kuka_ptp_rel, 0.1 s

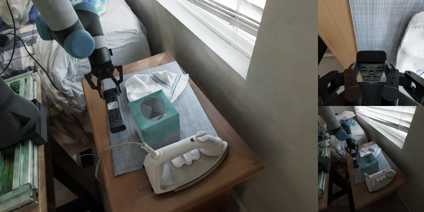R joints -163 -59 144 -158 -122 -62, 278 86 57, -8 -58 -81, 99 -12 -2, 47. Camera 289 -492 554, 18 65 -74, 91 -39 -12

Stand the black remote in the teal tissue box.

PTP_REL {A1 -1.04, A2 -1.11, A3 0.06, A4 0.08, A5 1.04, A6 0.85}
GRIP(6.4)
